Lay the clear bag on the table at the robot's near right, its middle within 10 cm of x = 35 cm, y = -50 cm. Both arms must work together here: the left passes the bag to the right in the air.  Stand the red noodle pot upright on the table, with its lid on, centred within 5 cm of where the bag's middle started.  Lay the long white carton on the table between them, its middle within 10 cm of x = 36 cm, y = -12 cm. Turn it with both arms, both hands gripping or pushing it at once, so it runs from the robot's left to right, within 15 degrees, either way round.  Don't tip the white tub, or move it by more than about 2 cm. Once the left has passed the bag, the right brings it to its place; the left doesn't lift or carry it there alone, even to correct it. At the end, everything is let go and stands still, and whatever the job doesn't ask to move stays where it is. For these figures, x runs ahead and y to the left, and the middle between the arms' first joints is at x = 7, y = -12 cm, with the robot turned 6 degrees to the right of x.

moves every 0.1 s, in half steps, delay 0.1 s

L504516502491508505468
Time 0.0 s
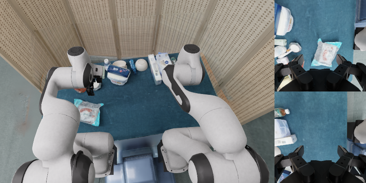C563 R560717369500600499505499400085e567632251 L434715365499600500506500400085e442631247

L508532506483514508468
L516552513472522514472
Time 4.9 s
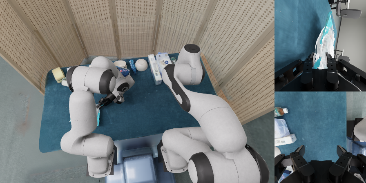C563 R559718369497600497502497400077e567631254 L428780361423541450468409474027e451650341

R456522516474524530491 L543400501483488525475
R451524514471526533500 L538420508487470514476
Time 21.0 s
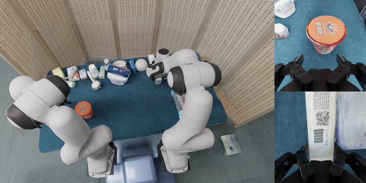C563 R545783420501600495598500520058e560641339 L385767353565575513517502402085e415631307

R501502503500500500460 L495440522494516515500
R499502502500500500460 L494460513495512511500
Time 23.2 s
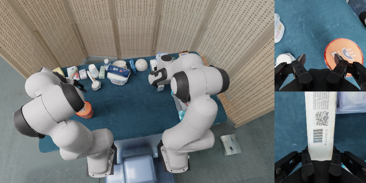C563 R548780401501600495598500520042e561633326 L411756371550586493476506403075e429625298

R489490408 L613502555507530509500
R461494414 L613500555509532510500
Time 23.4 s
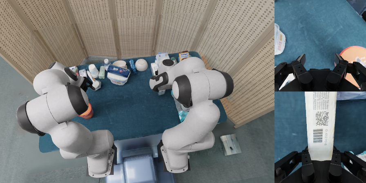C563 R549779392501600495598500520042e561630320 L424757376546588489464507407075e432625299

R443494421 L614502558509532510500
R426494429 L613504557507530509500
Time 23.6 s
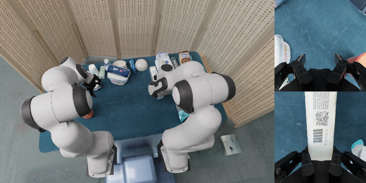C563 R544779383501600495598500521042e560628315 L436757382541590486452509412075e435626300

R424494433 L611504556507530509500
R433494443 L608502557507532509500
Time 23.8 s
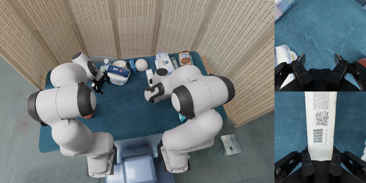C563 R536779375501600495598500521042e558627310 L449757388536592484442509419075e438626304

R442494449 L610502558508532512500
R459496463 L611504561508532512500
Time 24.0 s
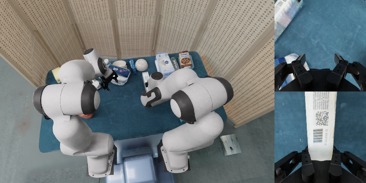C563 R529779369501600495598500521042e556626307 L461757394531594483432509427075e441628308

R471496472 L612504559507532509500
R488496488 L612502559507532509500
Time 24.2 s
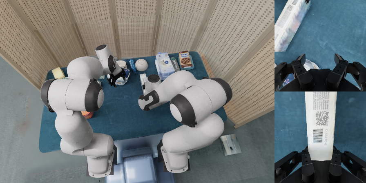C563 R525779366501600495598500521042e555626306 L473758400525595482423508437075e444630314

R496496498 L609500560506530511500
R502496501 L612500559506530511500
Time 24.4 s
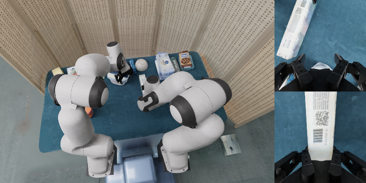C563 R524779365501600495598500521042e555626305 L485758406519596482416507447075e447633320

R502496501 L612500559506532511500
R502496501 L602508557507532509500
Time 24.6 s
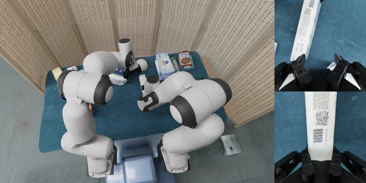C563 R524779365501600495598500520042e555626305 L497758412514598483409505458075e452637326

R502496501 L593512553507530509500
L551528533505524509500
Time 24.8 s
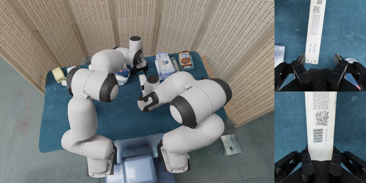C563 R524778365501600495598500520042e555626305 L508759417508598484405503469075e456642331

L516538513504518506500
L495524502501508503500
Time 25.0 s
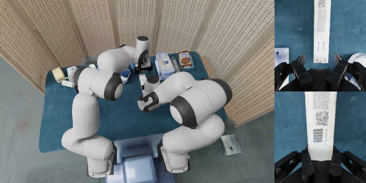C563 R524778365501600495598500520042e555626304 L513763420504599485403500478075e460646335

L497502503
L499490502
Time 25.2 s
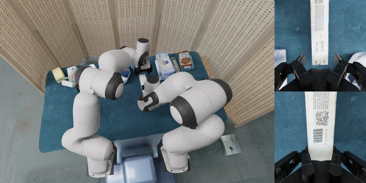C563 R524778365501600495598500520042e555626304 L512766420503599486402500480075e460647336

L498494499
hold
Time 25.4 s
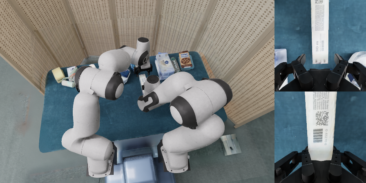C563 R524778365501600495598500520042e555625304 L513765420503599486402500480075e460647336

hold
L501522492
L502546486
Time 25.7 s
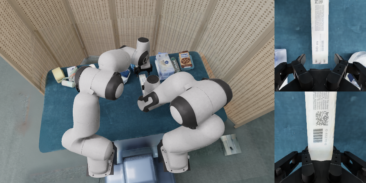C563 R524778365501600495598500520042e555625304 L512765420503599485402500480075e460648336

L503556488
L503546497
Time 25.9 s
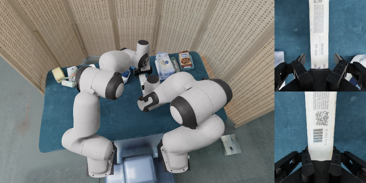C563 R524778365501600495598500520042e555625304 L512771418503599485402500480075e460648337

L502524501
L502516501
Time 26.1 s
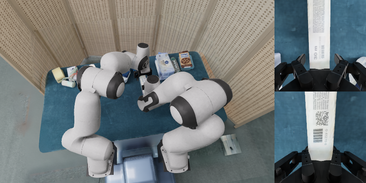C563 R524778365501600495598500520042e555625304 L513775418503599485402500480075e461650339

L502514501502500501460
L502512501502500501460
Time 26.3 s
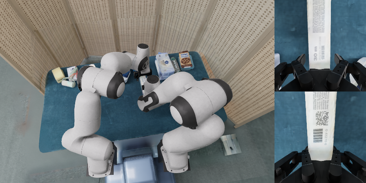C563 R524778365501600495598500520042e555625304 L513776418503599485402500480073e461651339

L502506501502500501460
L500502500500498500460
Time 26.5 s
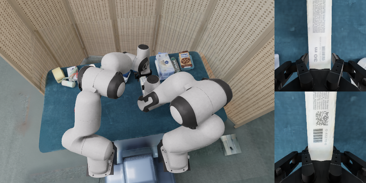C563 R524778365501600495598500520042e555625304 L513777418503599486402500480056e461651339

L499502502500498500460
L500502500500500500460
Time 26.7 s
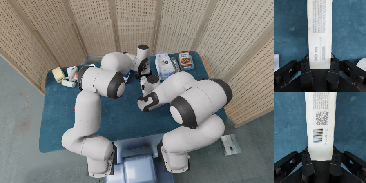C563 R524778365501600495598500520042e555625304 L513777418503599486402500480042e461651339

L500502500500500500460
L500502500500500500460
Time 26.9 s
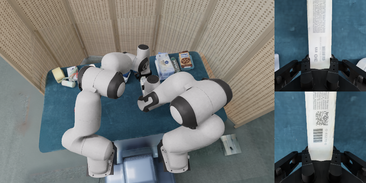C563 R524778365501600495598500520042e555625304 L513777418503599486402500480040e461651339

R503500497500488500490 L482502490500488500460
R509500493500476500490 L465502481500476500490
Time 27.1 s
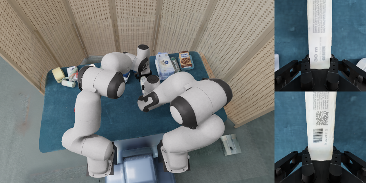C563 R524778365501600495598500522042e555625304 L512777417503599486402499478040e461651339

R513500490500464500490 L447498466501462498490
R515500491500458500490 L441496459503458499490
